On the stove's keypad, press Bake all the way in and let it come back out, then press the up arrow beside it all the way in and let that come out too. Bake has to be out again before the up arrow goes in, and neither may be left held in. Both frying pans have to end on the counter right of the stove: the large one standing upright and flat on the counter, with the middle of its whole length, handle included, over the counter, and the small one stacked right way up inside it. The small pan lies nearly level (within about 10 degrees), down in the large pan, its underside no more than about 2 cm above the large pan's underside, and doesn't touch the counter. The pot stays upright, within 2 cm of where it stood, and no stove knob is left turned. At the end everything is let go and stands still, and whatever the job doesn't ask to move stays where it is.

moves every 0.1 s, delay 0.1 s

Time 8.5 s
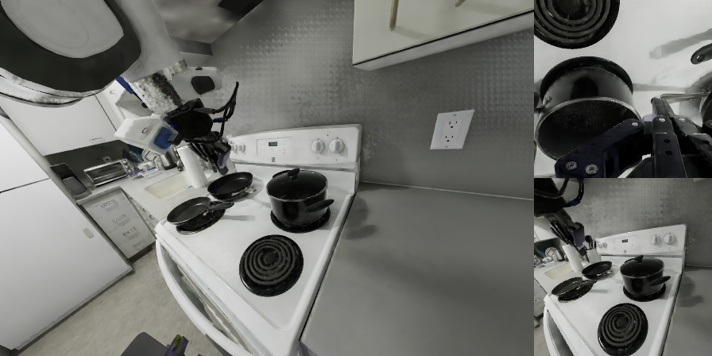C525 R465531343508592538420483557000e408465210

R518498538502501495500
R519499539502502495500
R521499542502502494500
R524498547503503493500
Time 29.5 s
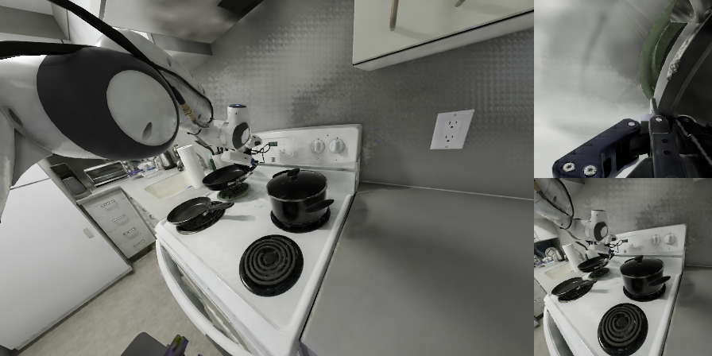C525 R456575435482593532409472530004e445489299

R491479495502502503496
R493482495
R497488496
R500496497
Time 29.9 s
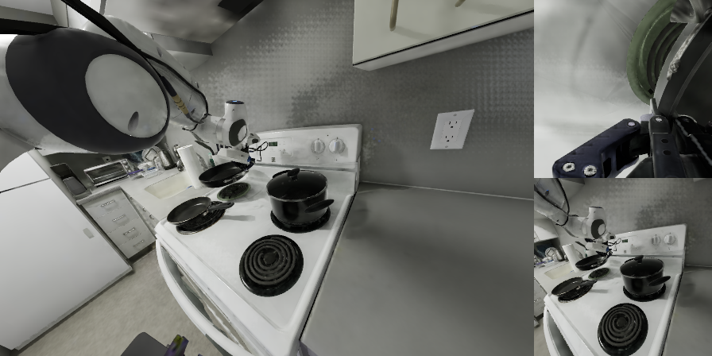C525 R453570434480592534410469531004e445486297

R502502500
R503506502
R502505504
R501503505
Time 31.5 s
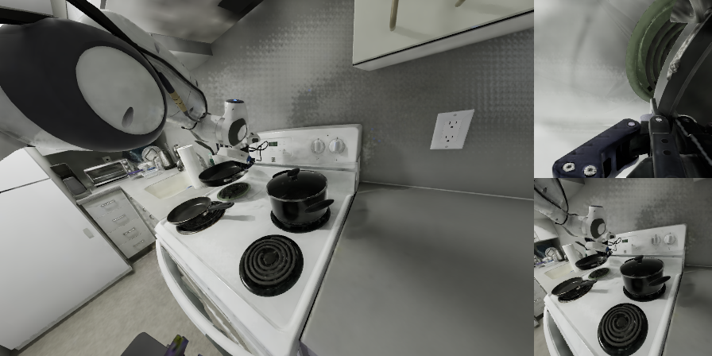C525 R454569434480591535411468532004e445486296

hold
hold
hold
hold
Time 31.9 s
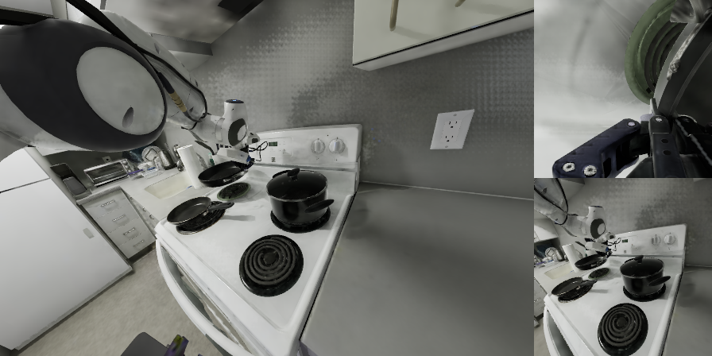C525 R453569434480592535411468532004e445486296

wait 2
R506495488500503500496
R510491477500506500496
R513485464500509500496
R515480452500512500496
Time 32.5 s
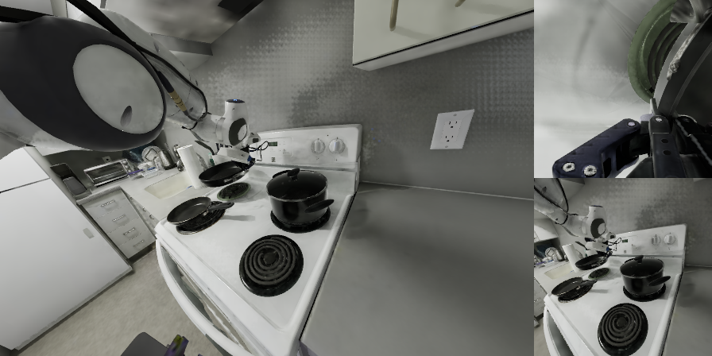C525 R455569433480592535411468533004e445485295

R516477443500514500496
R511482449499512500496
R511483448499513499496
R512484448500514499496
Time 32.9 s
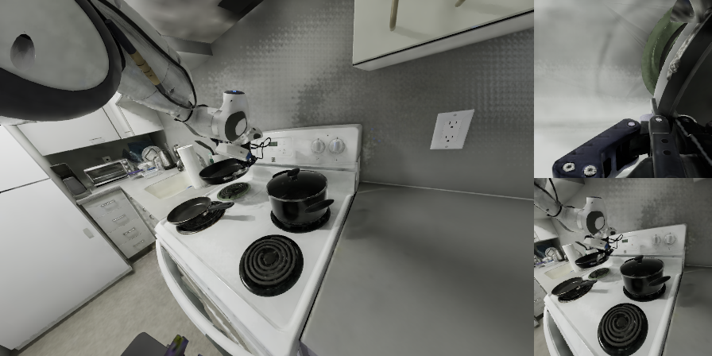C525 R459563424483592536414468540004e443477287

R515484446500515500496
R514487453501513500496
R516485451500514500496
R518483450501515499496
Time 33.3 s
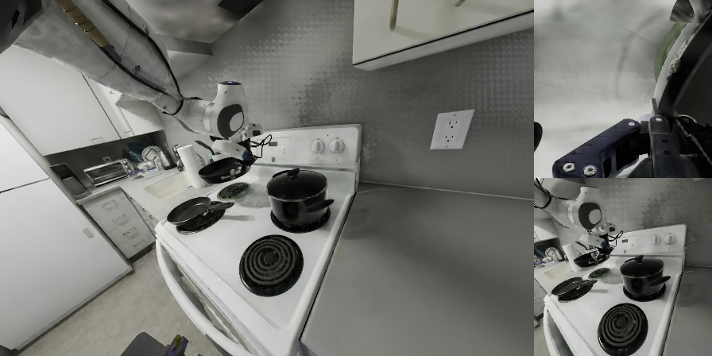C525 R463559413486592537418468547004e439470278

R519481448501516499496
R516484455501514499496
R516483453501515499496
R516483451501516499496
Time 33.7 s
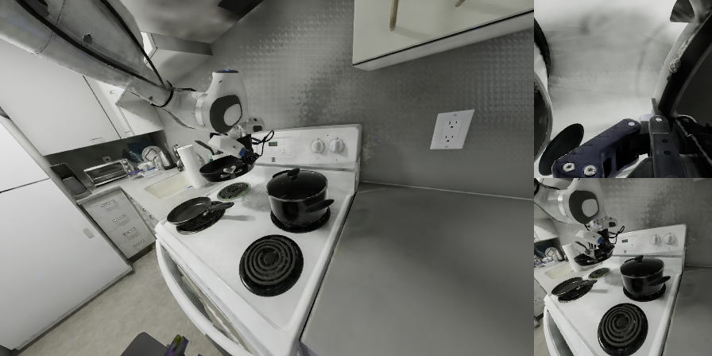C525 R468554403490592538423469556004e435465270

R514486458501514500496
R516486454501515499496
R519485451501517499496
R521484447501518499496
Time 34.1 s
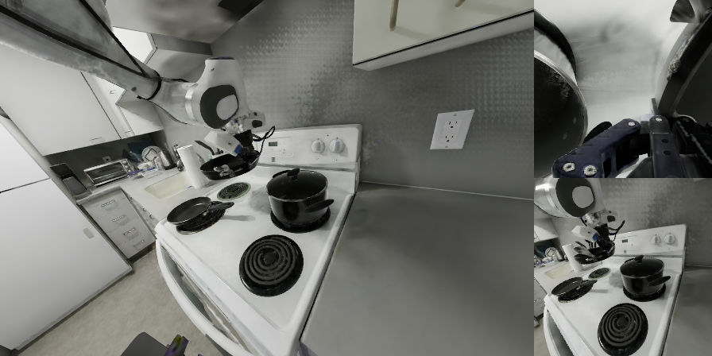C525 R472550394494592538429469563004e430462263

R517487455502515499496
R518487453502516499496
R519488451502517500496
R522487448501518500496
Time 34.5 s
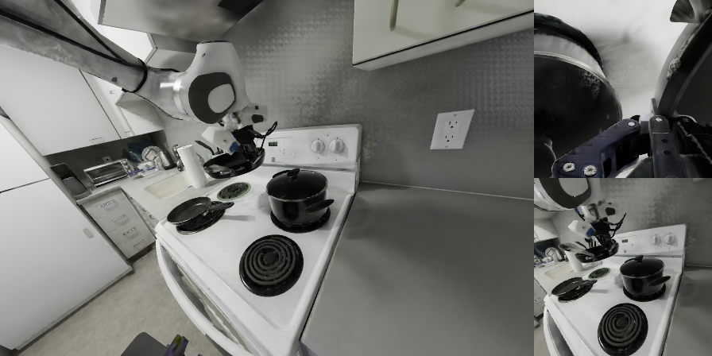C525 R477546384498592538437469571004e425460255

R519489455502516499496
R521490453501516499496
R522491451501516499496
R525491447501518499496
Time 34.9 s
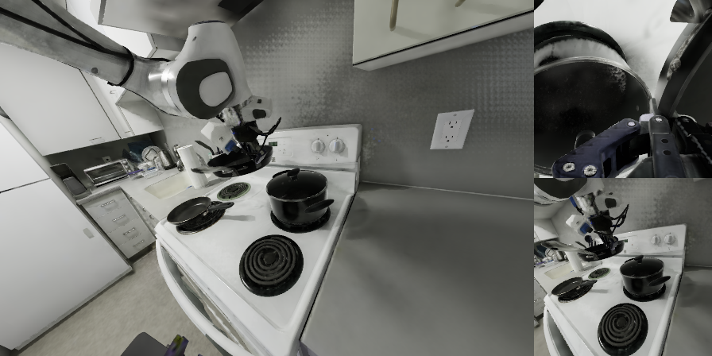C525 R483543374503592539446469578004e421458249

R521493454501515499496
R522493452501515499496
R523494451501516499496
R527495448501517499496
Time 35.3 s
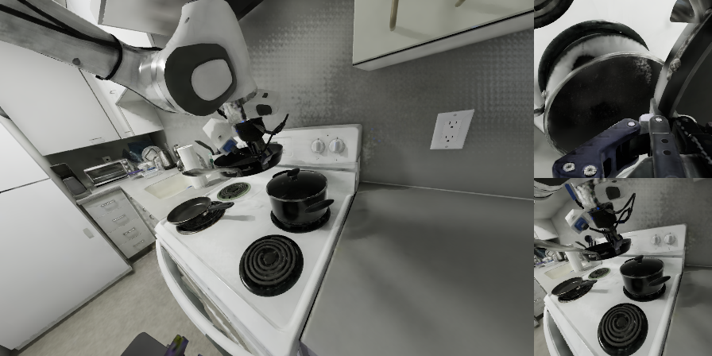C525 R489542364507592538455469584004e417458244

R521496456501514499496
R522496455501515498496
R523497454500516498496
R519497459500514498496
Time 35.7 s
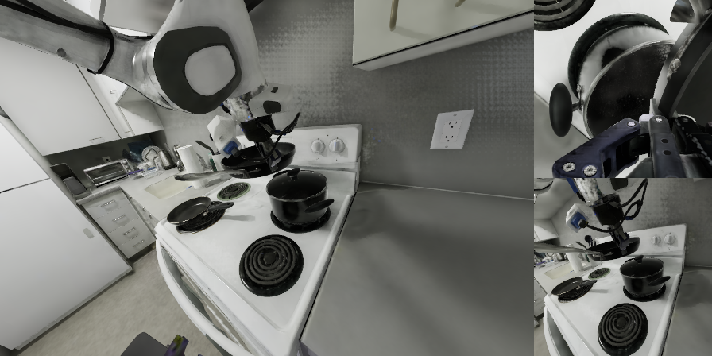C525 R496541355511592538465468588004e414458241

R523497455500516498496
R526497452500517497496
R529497448500519497496
R523497455500516497496
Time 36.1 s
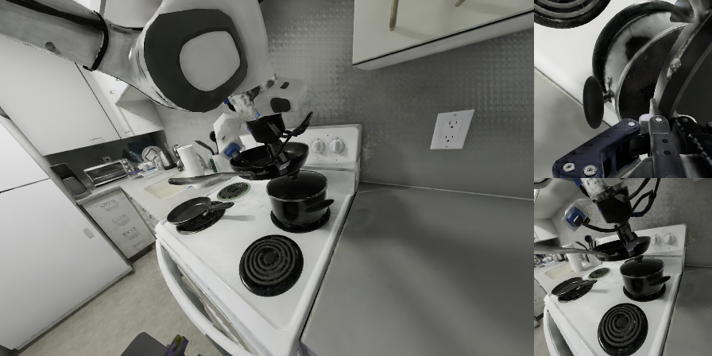C525 R503541346514592536476468592004e412458239

R524496455500516497496
R525496454500517497496
R528496451500519497496
R523496457500517497496
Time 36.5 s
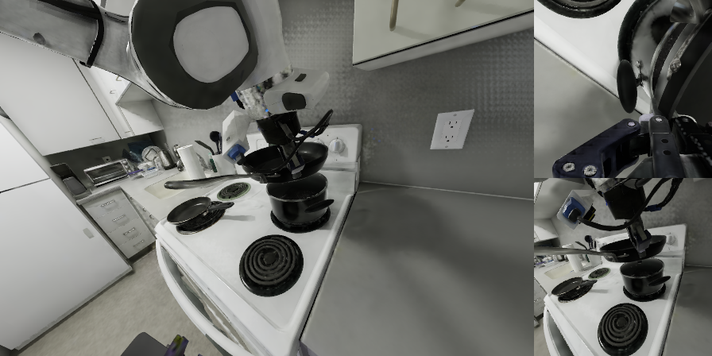C525 R511541336519593533488469594004e411458238

R524496456500517496496
R525496455500518496496
R526496453501519496496
R530497452501520496496
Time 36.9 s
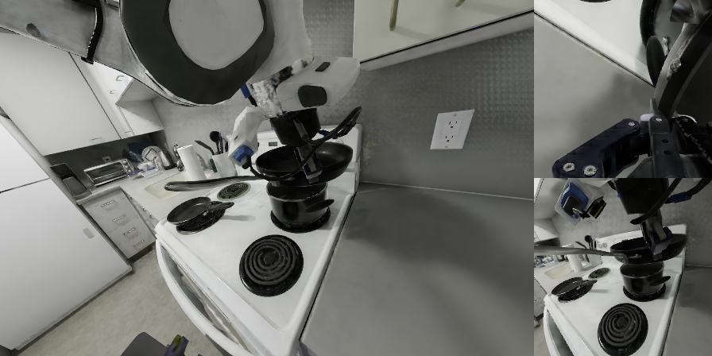C525 R518541326523593529502470595004e410459237

R533497451501520496496
R527497461500517495496
R529500464500517495496
R533504467500519495496
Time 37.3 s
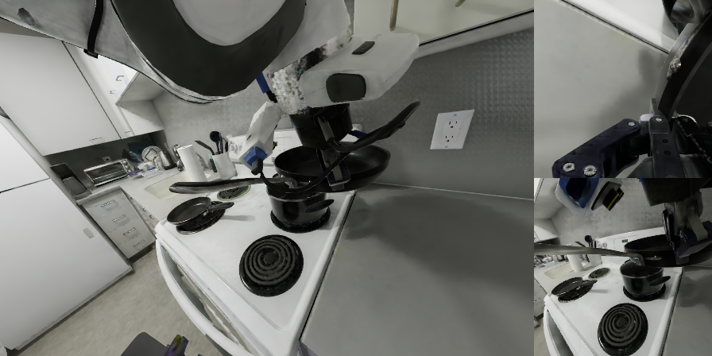C525 R527541315527593525517470594004e410459238

R527504475501515495496
R532510478500516496496
R535514481500518496496
R540518485500520496496
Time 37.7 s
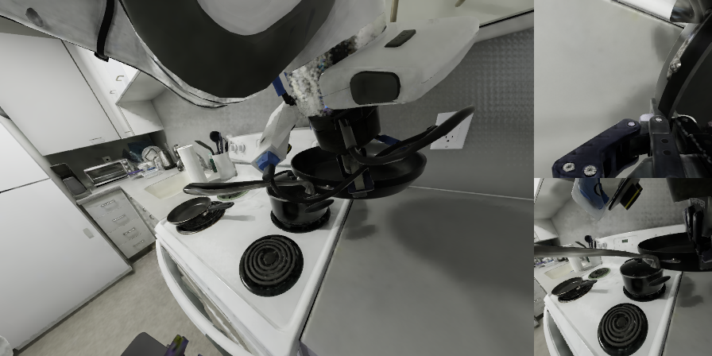C525 R533543309530593521530470591004e411458240

R544521490500521496496
R546524498500521496496
R547527504500521496496
R547529510500520496496
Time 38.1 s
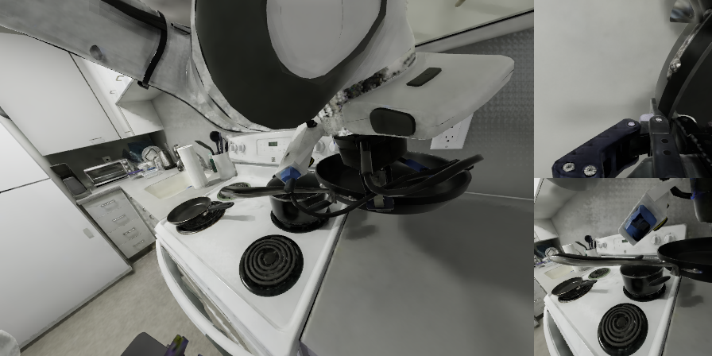C525 R542551306534593514546471584004e419458244

R546530512501519496496
R537521510501514496496
R533521510502513496496
R531522510501513495496
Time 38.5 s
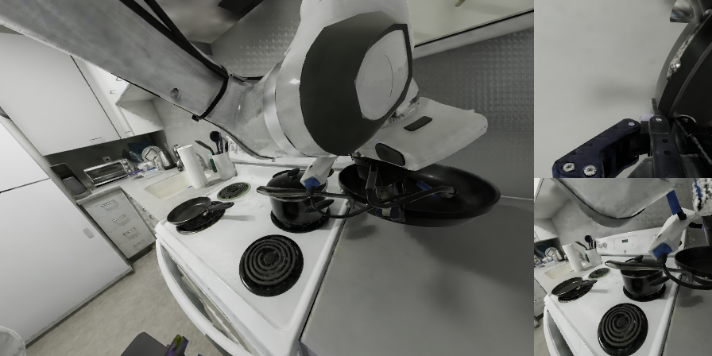C525 R552561309535593507560472575004e433460250

R528527508501511495496
R526533508501509495496
R522539506502505496496
R519542504502503496496
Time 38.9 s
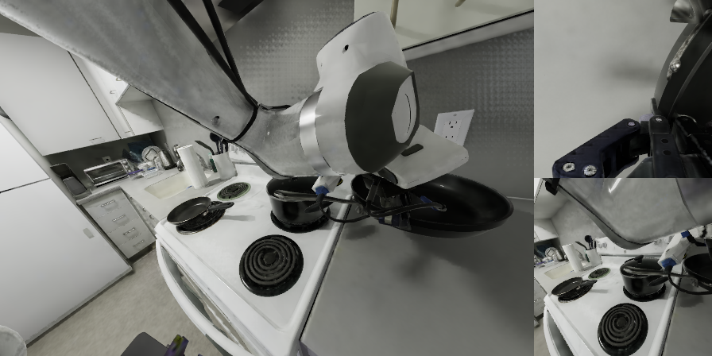C525 R558570311536593502568472568004e443462253

R515530502502501496496
R512527500502500495496
R508521500502500495496
R506519501502500495496
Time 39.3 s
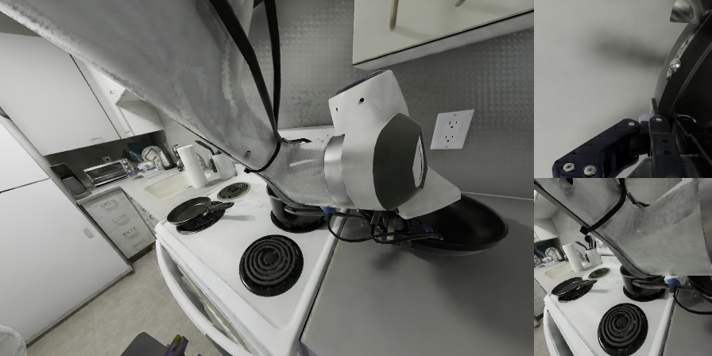C525 R561583311536593501569473567004e452466255

R503517502502500495496
R502514503502500496496
R501508504502499496496
R500505504502499496496
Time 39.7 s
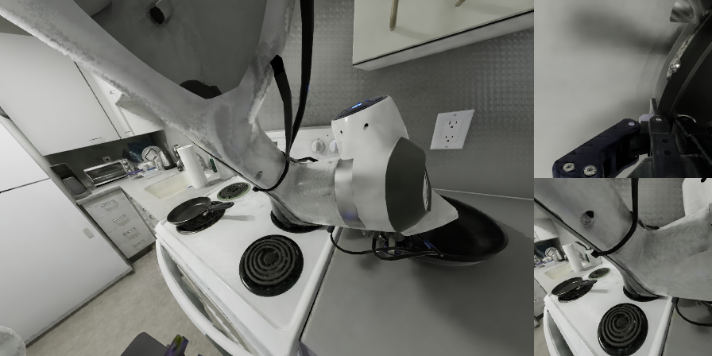C525 R562589311536593501569472567004e456468256

R501503504502499495496
R501503503502499495496
R501505503502499496496
R500507503502499497496
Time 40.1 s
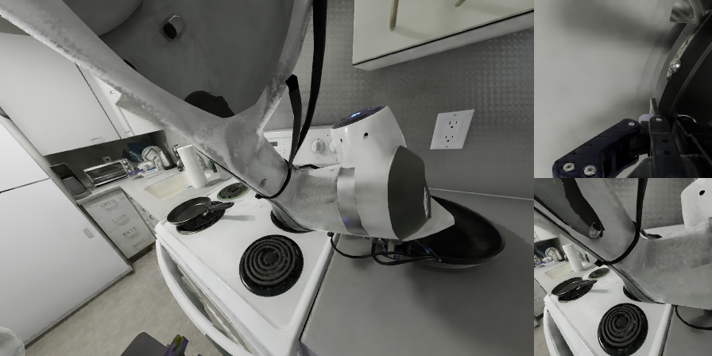C525 R562592311537593501569472567004e458469257

R499508502502500497496
R498507502501500497496
R497506502
R496505501
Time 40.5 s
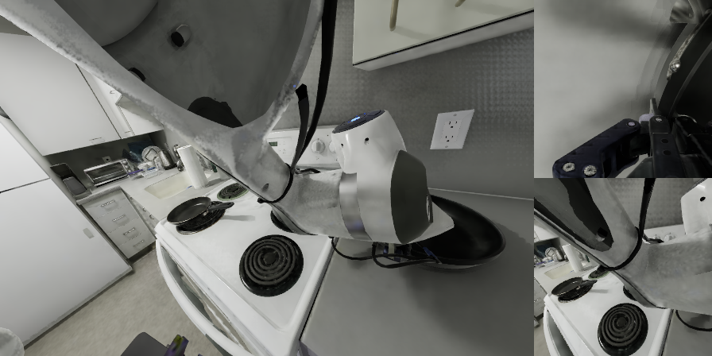C525 R563593311538593502569471566004e458470257

R496504501
R496504500
R496504500
R495503499
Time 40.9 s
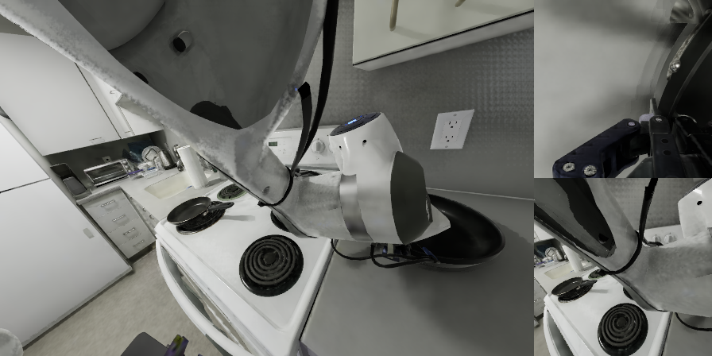C525 R563593312539592502569470566004e459470257

R495502499
R494501498
R495501498
R495500498
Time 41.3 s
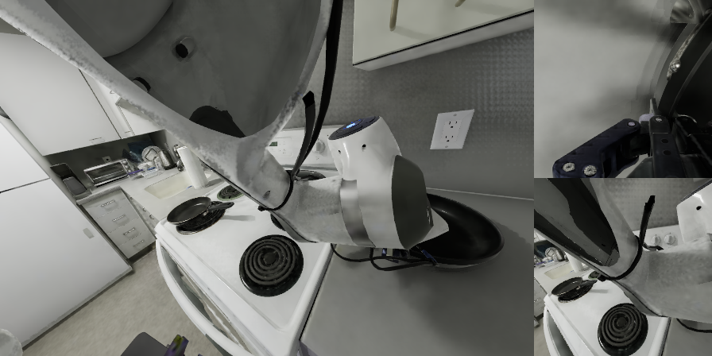C525 R563594312540592503568468566004e459470257

R495500498
R496500498500499500537
R496499498499499500537
R497499497499499500537
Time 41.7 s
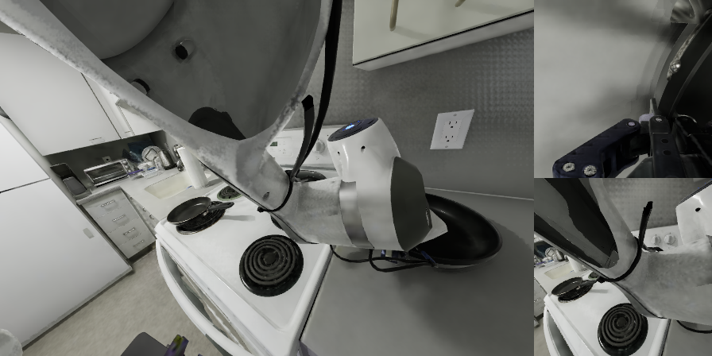C525 R563594312540592503568468566010e459470257

R496501496499500501525
R497504495499501502513
R498506496
R500506497
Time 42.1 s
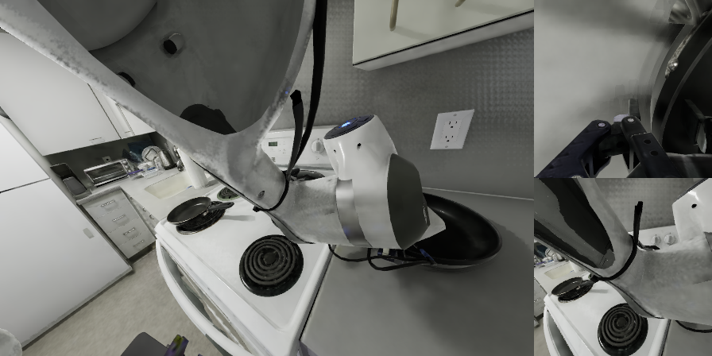C525 R562593312541591503567468567041e458469257

R500504499
R501503500
R501502501
R502502502
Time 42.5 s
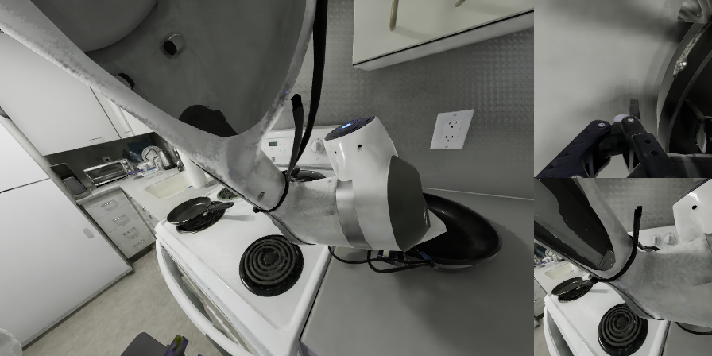C525 R562593311540592502568469567041e458469257

R502502502
R497490502
R492478502
R484461502
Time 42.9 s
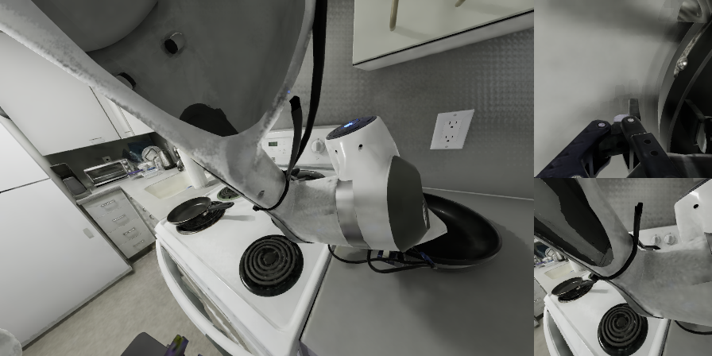C525 R561593311539592503569469566041e457469257

R477447501
R468440502499498500500
R461439502499496502500
R457445505499495503500
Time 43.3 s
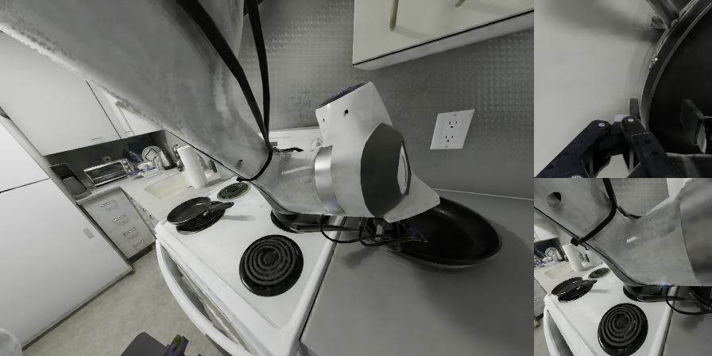C525 R557581314538593503568470566041e449465255

R457451507499495504500
R458460510499494504500
R459467513500494505500
R459474516500494505540
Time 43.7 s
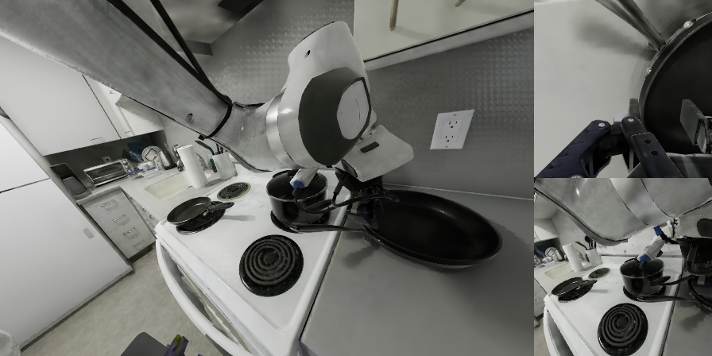C525 R545566318532594505566474570041e436460252

R459479517500495505540
R464483515499495503539
R464486516499496503526
R462488517500496503514
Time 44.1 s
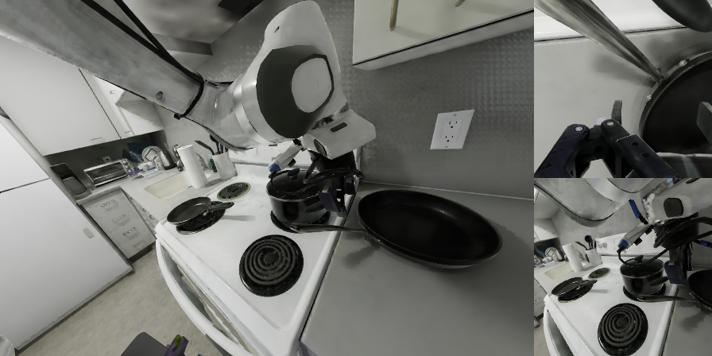C525 R534561325526596507564478574073e429459251

R460489518500496503500
R469491512500497502500
R469492512500497501500
R467494514500497501500
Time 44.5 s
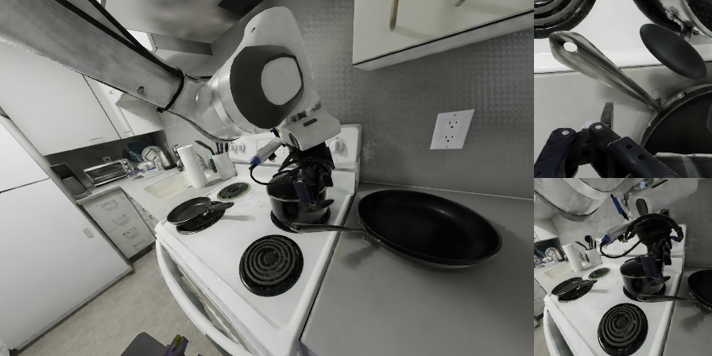C525 R523559332522597507561481577081e425459250

R462495517500497502500
R469495513
R468495514500499502500
R467495514500499502500
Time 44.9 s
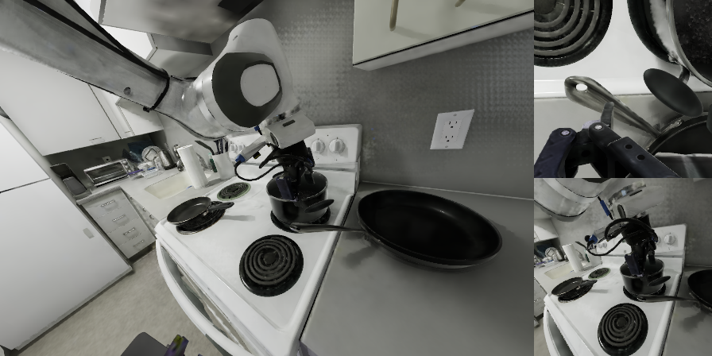C525 R513559338518598508558483580081e423459250

R462495518500499503500
R470495514
R469494515500500501500
R468494516501500502500
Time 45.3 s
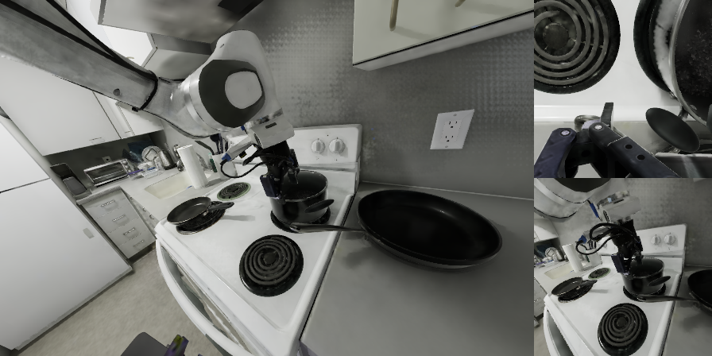C525 R502559344513599508555486582081e421458250

R464494520501500503500
R472494515
R471494516500500502500
R470494518500500502500
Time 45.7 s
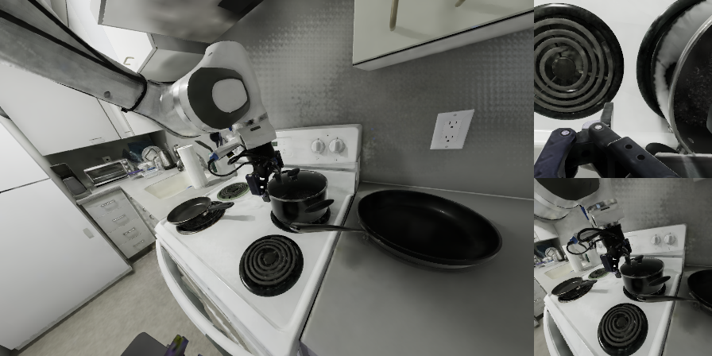C525 R492559350509599509552487584081e420458250

R465494522500499503500
R473493519
R472494520500500502500
R471496522500500503500
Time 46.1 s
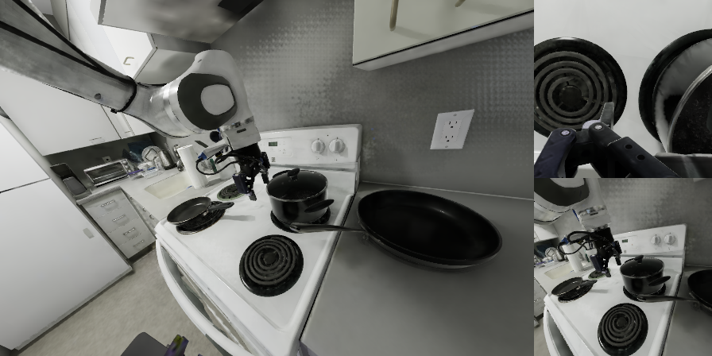C525 R481559355506599509549489586081e419459250

R467497525500500504500
R474497522500501503500
R473499524500500504500
R471501526500500504500
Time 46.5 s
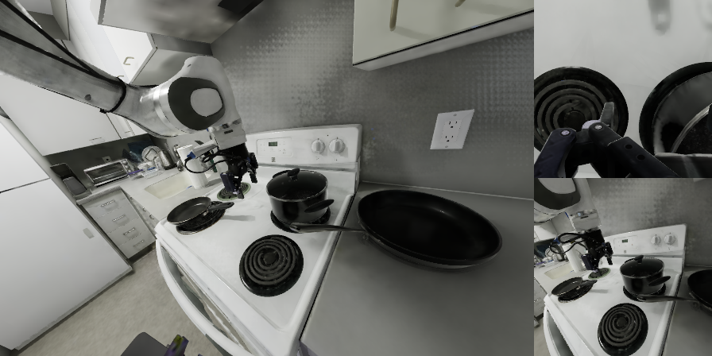C525 R471559359502600509547491588081e418459251

R467503529500499505500
R475503526500500504500
R473503526500500504500
R471503527500500505500
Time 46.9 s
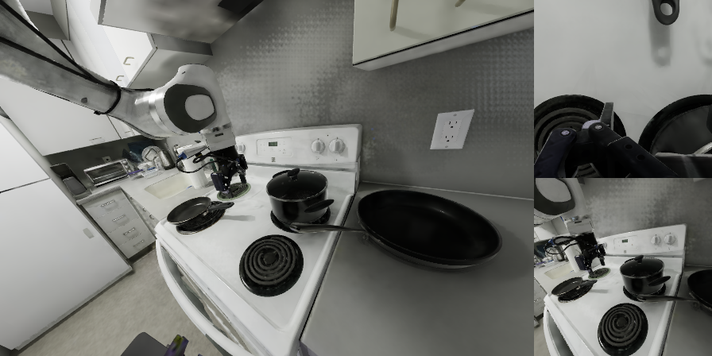C525 R460560365498600509543493590081e419459253

R466504529500500505500
R473502525500501504500
R472503526500500504500
R470504527500500505500
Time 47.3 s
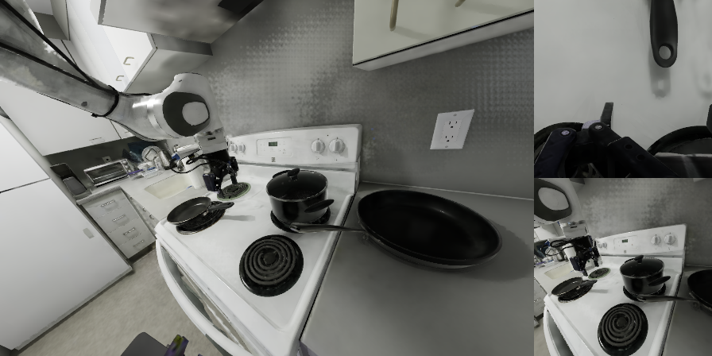C525 R450561370494599509540494591081e420459255

R465505529500500506500
R473504526500500505500
R471504526500500504500
R470505528500500505500
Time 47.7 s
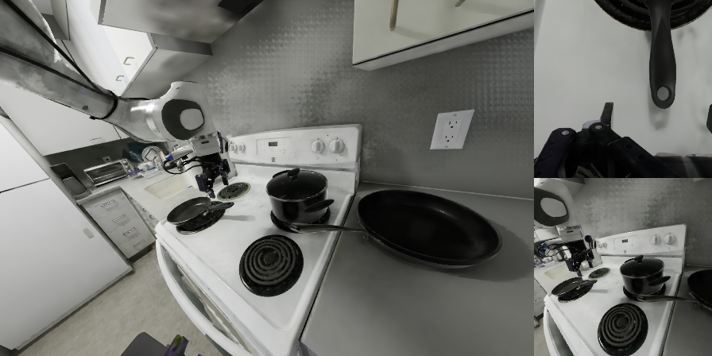C525 R440563375489599508537496593081e422460259

R464505530500500505500
R472504526500501504500
R473505526500501504500
R477504525500501504500
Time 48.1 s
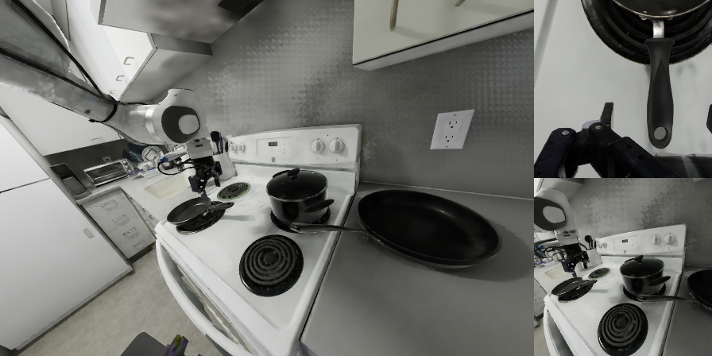C525 R429565380485599507534498594081e424461263

R479504525500501504500
R481503524500501503500
R484503522500502503500
R490502519
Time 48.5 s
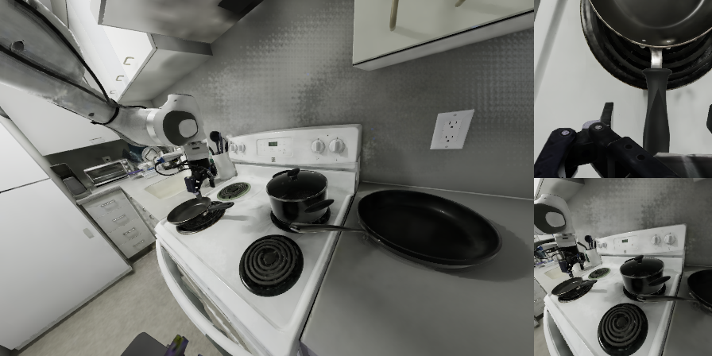C525 R422566384481598506531500595081e426462266

R493501517501502501500
R494501516
R494500516
R494501516501503500500
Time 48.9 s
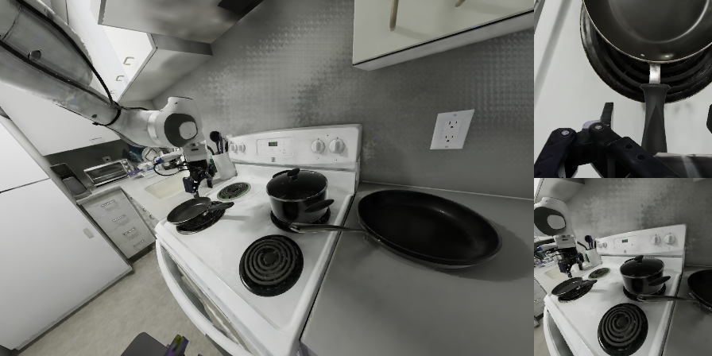C525 R418567386479598506530501595081e426463268

R495501517501503501500
R496501517
R499501516
R500501515501503500500
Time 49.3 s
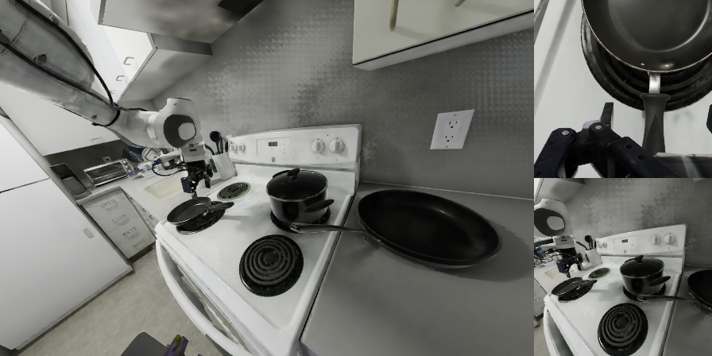C525 R416567387478597506529501596081e427464269

R502500514501503500500
R502500513501503499500
R503500513501503499500
R503500512501503499500
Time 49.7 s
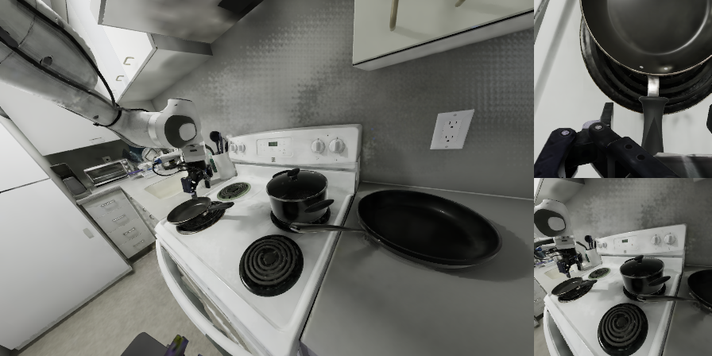C525 R415567387477597506529501596081e427464270

R503500511501503499500
R503501508
R503501505
R502501502
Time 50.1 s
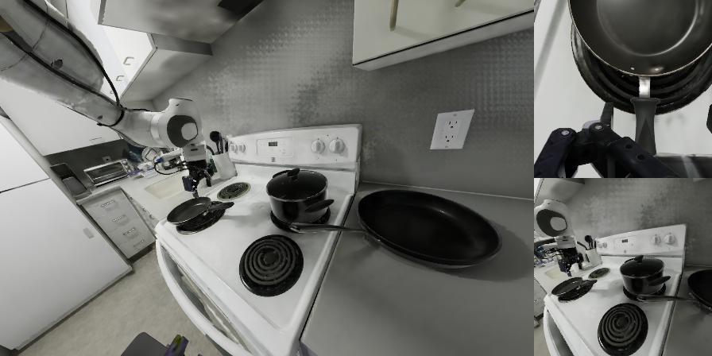C525 R416567390478597507532501595081e428465271

hold
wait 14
R498511497
R496523496
R494537496
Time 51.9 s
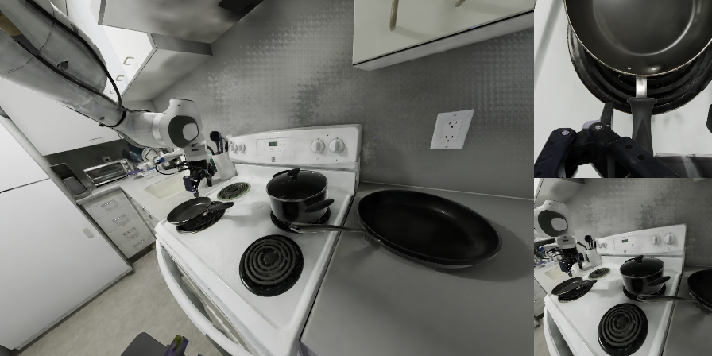C525 R416568391478597507532500595081e429465272

R491549496
R492542498
R491544501
R492545504
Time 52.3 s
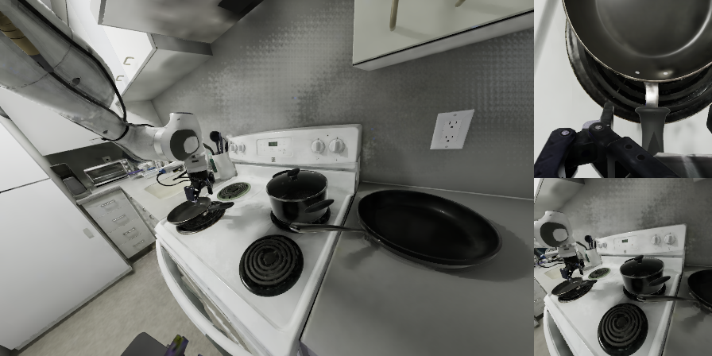C525 R414578389479598508532499595081e429466274

R493543505
R492541504
R494530503
R496520503
